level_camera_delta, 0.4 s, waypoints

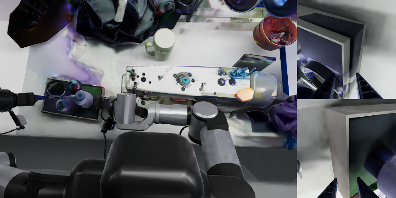R -212 1007 222, -48 84 25, -86 -51 7, 31. L -472 1007 235, 50 84 20, -86 50 7, 32. Camera 1063, 0 97 22, 100 0 0

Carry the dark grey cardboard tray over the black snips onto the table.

R502500501500500500501 L500500499500500500501
